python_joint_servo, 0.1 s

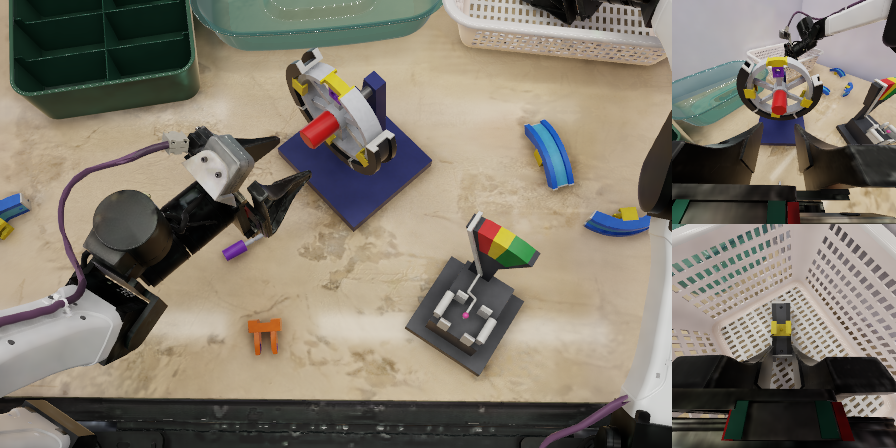R joints -8 154 134 -27 -48 -41, 637 -278 35, 55 68 -49, 79 -62 2, 30. L joints -30 83 21 62 16 1, 316 65 157, 69 -72 -1, -72 -69 0, 49. Camera -2 -2 848, 33 1 -94, 1 -100 -1
right.servo_j([-0.133, 2.695, 2.345, -0.471, -0.840, -0.711])
right.gripper.move(0.030)
left.servo_j([-0.531, 1.452, 0.368, 1.085, 0.279, 0.012])
left.gripper.move(0.049)

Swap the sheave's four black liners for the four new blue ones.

right.servo_j([-0.140, 2.699, 2.330, -0.464, -0.870, -0.719])
right.gripper.move(0.016)
left.gripper.move(0.050)
